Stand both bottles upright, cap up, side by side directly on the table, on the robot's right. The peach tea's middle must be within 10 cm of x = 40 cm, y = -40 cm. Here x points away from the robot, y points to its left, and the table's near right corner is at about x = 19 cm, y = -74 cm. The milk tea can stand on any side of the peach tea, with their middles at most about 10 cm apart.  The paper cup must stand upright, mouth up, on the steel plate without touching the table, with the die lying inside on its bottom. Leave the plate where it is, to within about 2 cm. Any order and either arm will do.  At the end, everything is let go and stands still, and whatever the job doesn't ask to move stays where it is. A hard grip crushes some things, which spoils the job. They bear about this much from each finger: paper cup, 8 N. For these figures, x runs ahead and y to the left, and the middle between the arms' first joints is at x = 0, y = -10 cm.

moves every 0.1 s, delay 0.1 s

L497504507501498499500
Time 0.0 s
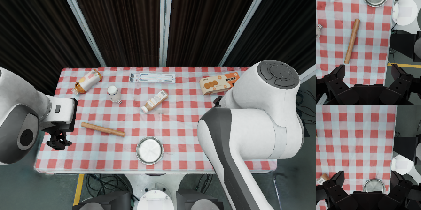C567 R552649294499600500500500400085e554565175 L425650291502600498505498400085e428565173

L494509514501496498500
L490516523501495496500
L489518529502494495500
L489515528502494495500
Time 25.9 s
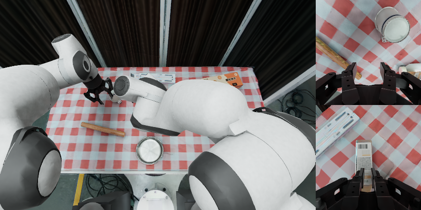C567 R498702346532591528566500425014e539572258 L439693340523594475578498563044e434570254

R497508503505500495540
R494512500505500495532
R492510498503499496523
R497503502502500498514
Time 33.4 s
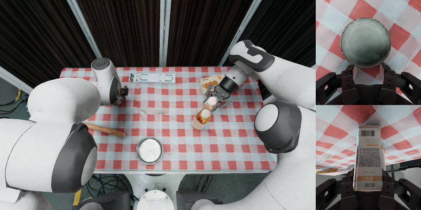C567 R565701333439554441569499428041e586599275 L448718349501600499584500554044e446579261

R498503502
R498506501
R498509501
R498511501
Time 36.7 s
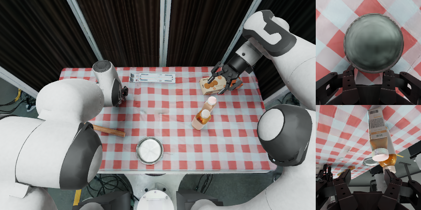C567 R564674346439566455552490415062e579586268 L448721349501600500575500566036e448580263

R478484503501504495500 L500500500500500500469
R480493502501504497500 L500500501500500500478
R477500505500508496500 L499500500500500500483
R465494506501508494500 L500500500500500500483
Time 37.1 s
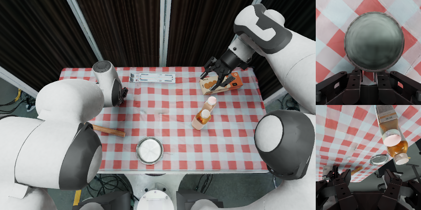C567 R554669349441571461544487411062e574580264 L449721349501600500575499566017e448580263

R474492503501504495500 L500500500500500500483
R478497502500505496500
R477503504500507496500
R463500505501507494500
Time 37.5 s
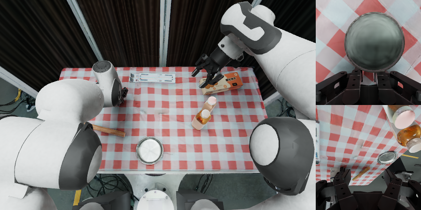C567 R543666350444575466535485408062e568575261 L449721349501600500575499566017e448580263

R472497503501504495500
R478500502501505496500 L500495500
R478504504500507496500 L500490500
R464504504501508494500 L500487499
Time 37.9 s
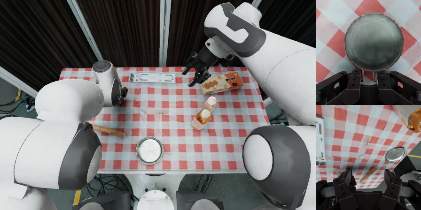C567 R532665352447580471527484405062e563572258 L449720349501600500575499566017e448580262

R472500502501504496500 L499492499
R479502502501505496513 L497488497502503500490
R478505504500507495513 L496481496504506499490
R463506504501507494509 L495473495504506498490
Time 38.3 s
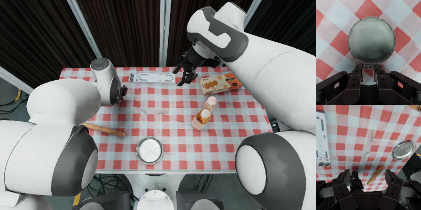C567 R521666354451584476517483403070e558570256 L449715349502600502577497564017e446577260

R472504501500504495500 L496483496502504499490
R481505502500505496500 L493487494503505499490
R479507504500507495500 L490484490505508499490
R464509504501507493500 L487475486507509497490
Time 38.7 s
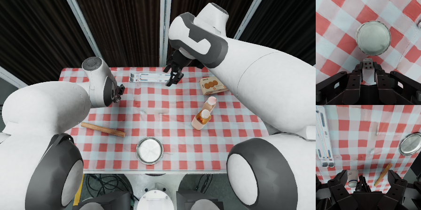C567 R509667355455587481508482402074e554569255 L446707347504600507582493556017e442571253

R472506501501504495500 L491483490504506498490
R481506503501505496500 L492488491504506498490
R480508505500507495500 L491487490505508498490
R464510503501507493500 L485479484507509497490
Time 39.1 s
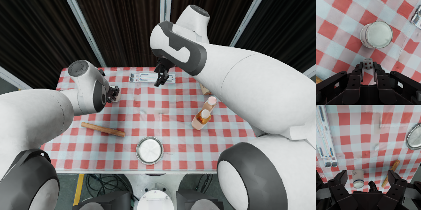C567 R498669356461591485499483401074e550570256 L442700343508599513588487546017e437566245

R472508501501504495500 L489485487504506498490
R481507504501504496500 L492489489504506498490
R481509506500507495500 L491488490505508498490
R464512504501507493500 L483481484506509496490
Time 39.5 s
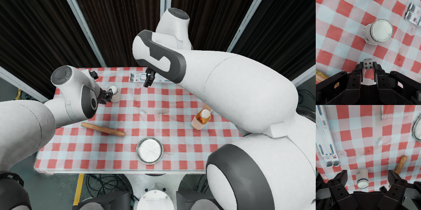C567 R487672357467594489490485402074e546571257 L437693339513597519592481535017e432562236

R473509501501504495500 L488486487504506497490
R481508504500505496500 L492489489504506498490
R481510506500507495500 L490488488505508498490
R464515503500507493500 L483482482506509497490
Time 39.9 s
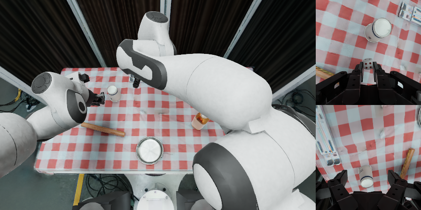C567 R476675358473596493480487403074e541574260 L432687334519595524594476523017e427559227

R473510501501504495500 L487487487504506497490
R482508505501504495500 L491489489504506498490
R482511506500507494500 L490488488505508498490
R465517502500507493500 L483482482506509497490
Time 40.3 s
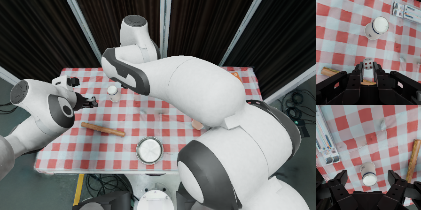C567 R466679359480598495472490405074e534578263 L427682329524593529595472511017e423557217

R473513501501504496500 L489488487504506497490
R483510505501505496500 L491490490504506498490
R483512506500507494500 L490488488505508498490
R467520502500507492500 L483482482506509496490
